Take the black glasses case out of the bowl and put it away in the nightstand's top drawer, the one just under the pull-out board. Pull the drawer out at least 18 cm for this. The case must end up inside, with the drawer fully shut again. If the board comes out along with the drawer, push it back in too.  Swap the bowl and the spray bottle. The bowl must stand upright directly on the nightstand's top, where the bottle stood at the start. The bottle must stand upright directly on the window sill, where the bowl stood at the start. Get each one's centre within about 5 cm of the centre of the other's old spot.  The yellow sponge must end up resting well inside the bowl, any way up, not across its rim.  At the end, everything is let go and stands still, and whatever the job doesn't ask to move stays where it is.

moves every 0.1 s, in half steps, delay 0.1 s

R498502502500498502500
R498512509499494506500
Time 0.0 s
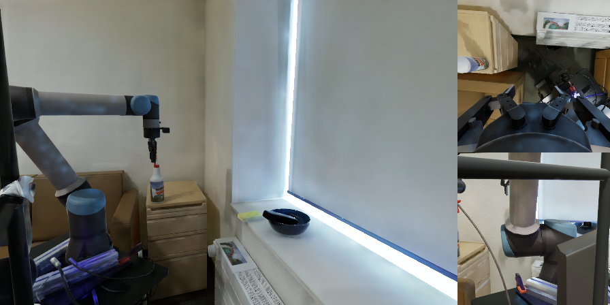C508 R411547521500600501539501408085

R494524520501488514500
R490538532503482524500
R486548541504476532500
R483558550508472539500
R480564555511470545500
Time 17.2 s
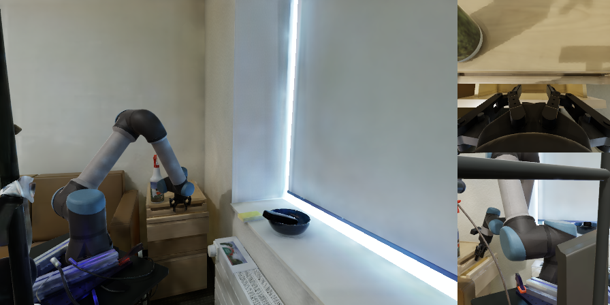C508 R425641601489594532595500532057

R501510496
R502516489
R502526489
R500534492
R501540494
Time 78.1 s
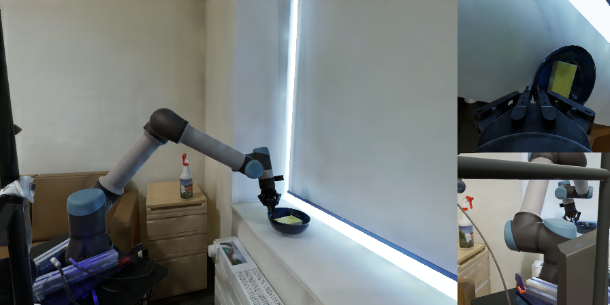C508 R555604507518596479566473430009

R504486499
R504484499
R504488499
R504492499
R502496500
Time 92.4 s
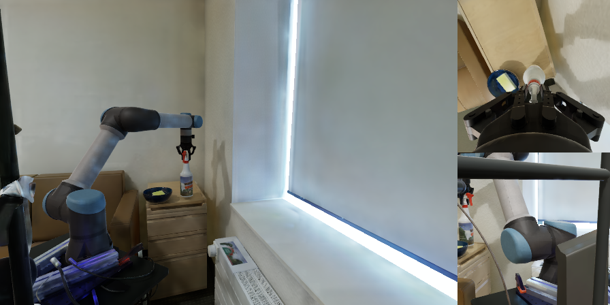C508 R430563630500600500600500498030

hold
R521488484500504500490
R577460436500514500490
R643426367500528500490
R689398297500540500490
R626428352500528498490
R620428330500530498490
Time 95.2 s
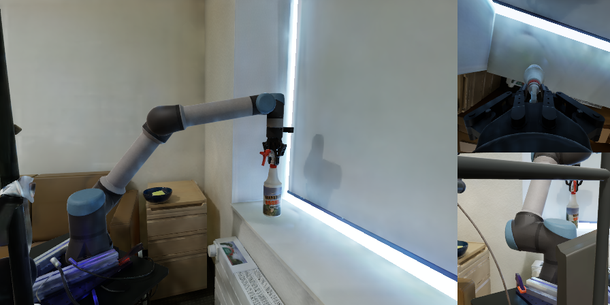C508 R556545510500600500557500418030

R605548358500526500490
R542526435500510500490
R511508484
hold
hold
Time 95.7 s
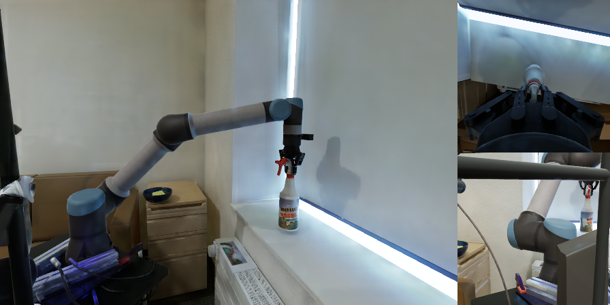C508 R569551491500600500548500412030

hold
hold
R500510500
R500518500
R500520500
R500514500
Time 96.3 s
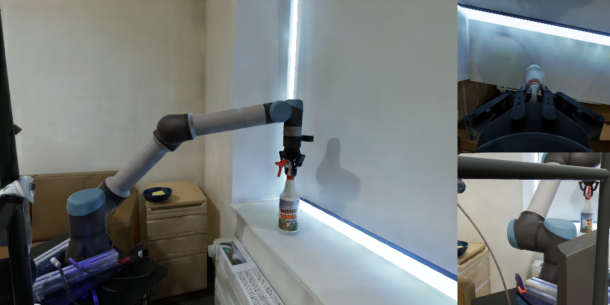C508 R570553491500600500548500412030

R500506500
hold
R498496500500500500540
R498496500500500500540
R500496500500500500540
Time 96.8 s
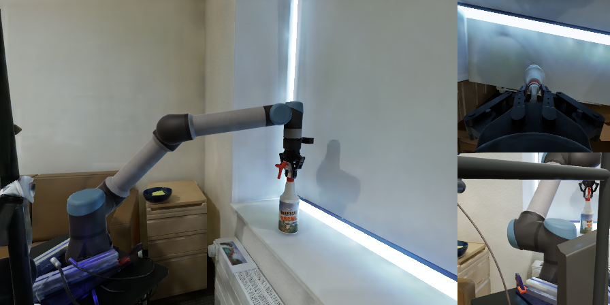C508 R570555491500600500548500412035

R500494500500500500531
R500484500500500500519
R500476500500500500508
R500470500
R500472500
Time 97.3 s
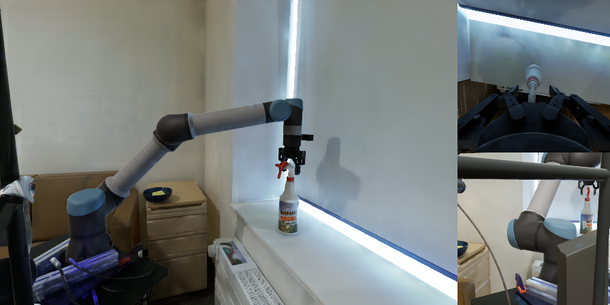C508 R570551491500600500548500412070

R502474500
R502478500
R502478500
R500478500
R502476500
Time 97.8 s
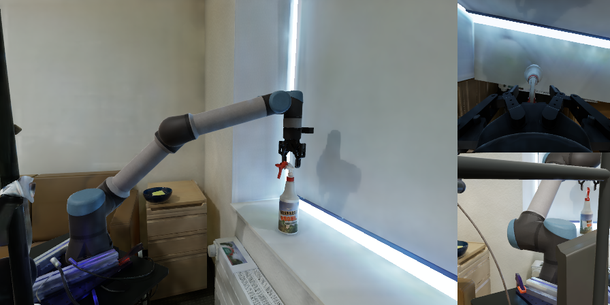C508 R569544491501600500548500412070

R502476500
R502476500
R502480500
R502492500
R502504500
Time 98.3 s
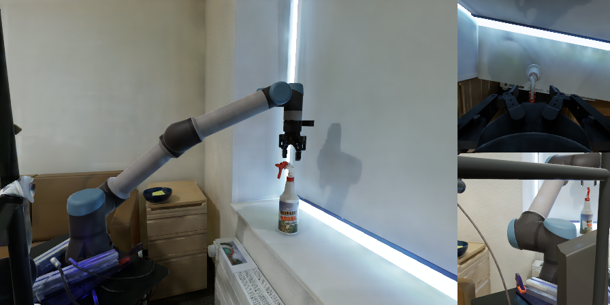C508 R569537491501600500548500412070

R502510500
R502508500
R502504500
R500506500
R500506500
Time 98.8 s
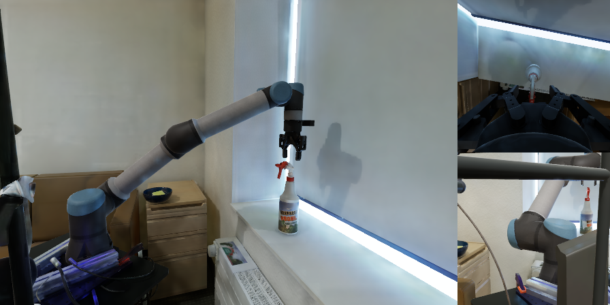C508 R570537491500600500548500412070

hold
hold
hold
R491492498
R470472492
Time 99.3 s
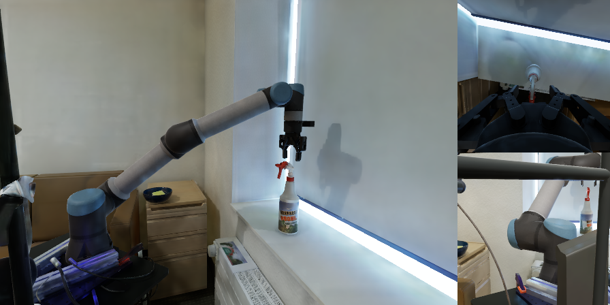C508 R570537491500600500548500412070

R442448485
R419436479
R413444480
R432462487
R466480494
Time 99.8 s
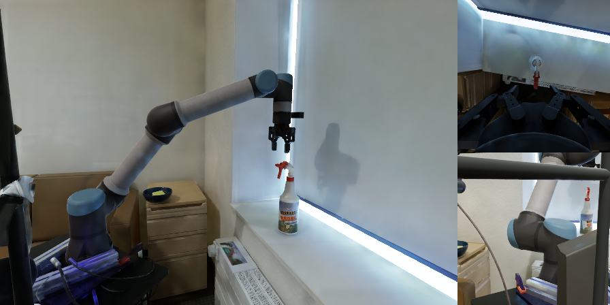C508 R555528488500600500548500412070

R491492498
hold
hold
hold
hold
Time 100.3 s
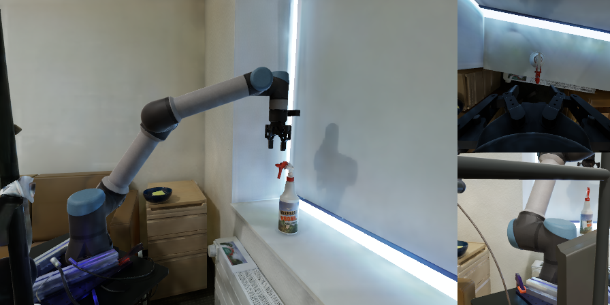C508 R553526487500600500548500412070

hold
hold
hold
hold
hold
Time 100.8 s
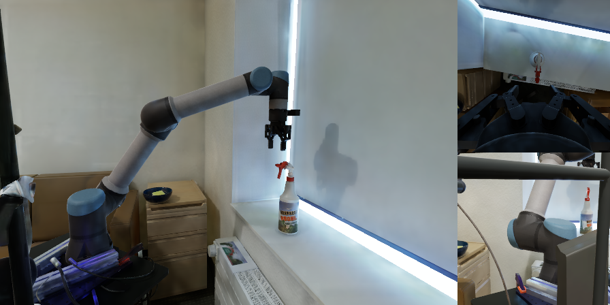C508 R553526487500600500548500412070

hold
hold
hold
hold
hold
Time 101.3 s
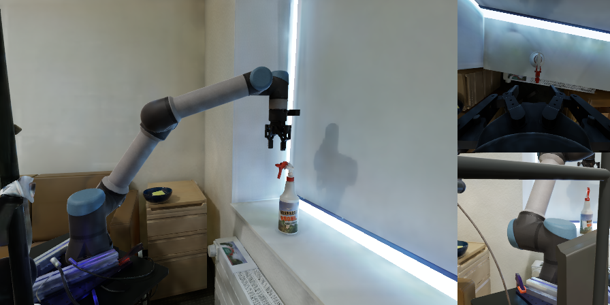C508 R553526487500600500548500412070

done
